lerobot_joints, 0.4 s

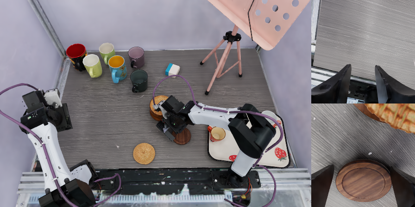R joints 47 98 57 -30 0 0, 221 -63 16, 22 24 -95, 74 -67 0, 86. L joints 29 55 58 -64 7 12, 179 391 176, 48 13 -87, 27 -96 1, 38. Camera -172 10 951, 50 2 -86, -1 -100 -2
{"right_j1.pos": 47.0, "right_j2.pos": 98.2, "right_j3.pos": 56.9, "right_j4.pos": -30.0, "right_j5.pos": 0.2, "right_j6.pos": 0.0, "right_grip.pos": 99, "left_j1.pos": 29.5, "left_j2.pos": 54.8, "left_j3.pos": 58.3, "left_j4.pos": -64.3, "left_j5.pos": 6.6, "left_j6.pos": 11.8, "left_grip.pos": 44}

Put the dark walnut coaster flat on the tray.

{"right_j1.pos": 46.9, "right_j2.pos": 96.2, "right_j3.pos": 53.5, "right_j4.pos": -28.9, "right_j5.pos": 0.7, "right_j6.pos": 0.8, "right_grip.pos": 100, "left_j1.pos": 29.5, "left_j2.pos": 54.8, "left_j3.pos": 58.3, "left_j4.pos": -64.3, "left_j5.pos": 6.6, "left_j6.pos": 11.8, "left_grip.pos": 44}
